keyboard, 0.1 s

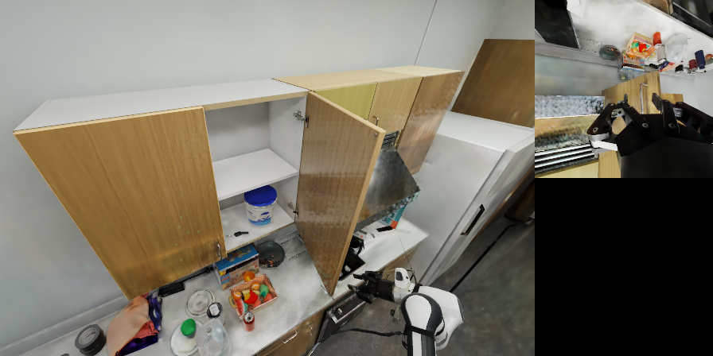R 364 874 514, -68 50 55, -62 1 -78, 57. Camera 1455, 0 56 83, 100 0 0

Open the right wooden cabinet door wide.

> d2 s2 e1 z31
